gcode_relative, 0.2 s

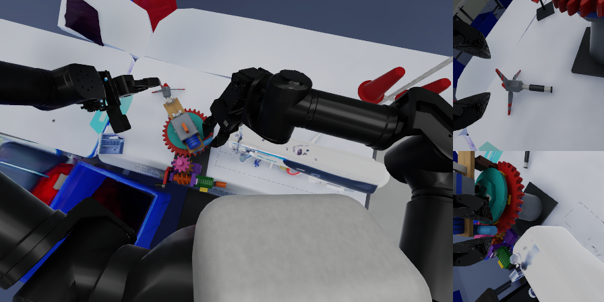R 302 150 215, -35 33 -87, -70 -72 1, 26. L 465 410 136, 56 -27 -79, -23 86 -46, 58. Camera 149 58 863, 20 5 -98, 24 -97 0

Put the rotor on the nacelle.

T1 G91 G1 X0.0 Y0.0 Z0.0 A0.0 B0.0 C0.0 S26.4
T2 G91 G1 X-17.6 Y6.6 Z-15.5 A-0.9 B-0.7 C-3.6 S59.6
